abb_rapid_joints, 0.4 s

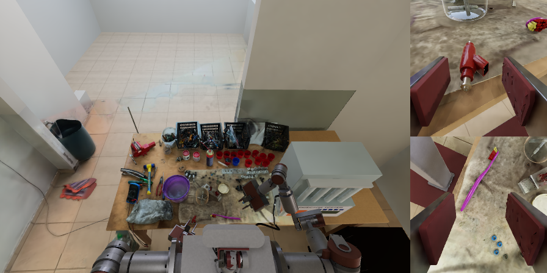R joints 139 -76 -112 -101 69 123 -57, 347 -153 200, -10 45 -89, 92 39 10, 40. L joints -55 -70 152 -115 82 40 -71, 282 147 26, 80 -40 -44, -45 -89 0, 43. Camera -76 77 1323, 64 0 -77, 1 -100 1
T_ROB_R: MoveAbsJ [138.7,-76.5,-111.8,-101.1,69.4,122.6,-57.3], vmax, fine, tool0;
T_ROB_R: g_MoveTo 40.1;
T_ROB_L: MoveAbsJ [-54.8,-70.2,151.5,-114.6,81.5,39.9,-70.9], vmax, fine, tool0;
T_ROB_L: g_MoveTo 43.0;

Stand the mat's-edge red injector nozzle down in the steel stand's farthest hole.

T_ROB_R: MoveAbsJ [138.5,-76.4,-111.9,-100.9,69.5,122.5,-57.6], vmax, fine, tool0;
T_ROB_R: g_MoveTo 39.0;
T_ROB_L: MoveAbsJ [-55.7,-73.8,148.7,-112.4,79.0,37.3,-68.3], vmax, fine, tool0;
T_ROB_L: g_MoveTo 29.5;
